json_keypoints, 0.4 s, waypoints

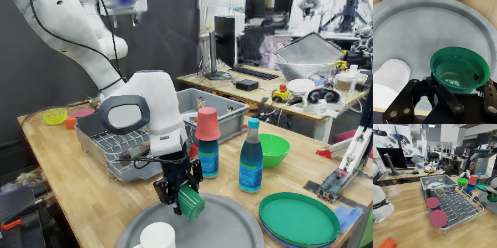R 502 -110 61, 4 -26 -96, 98 18 -1, 63. Camera 236 -520 515, 51 75 -42, 81 -58 -6
{"arm": {"points": [497.2, -78.7, 176.2, 460.6, -117.5, 61.0, 542.6, -102.8, 60.1]}}

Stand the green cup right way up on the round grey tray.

{"arm": {"points": [512.7, -134.4, 191.9, 497.4, -119.5, 71.9, 540.1, -116.2, 74.5]}}
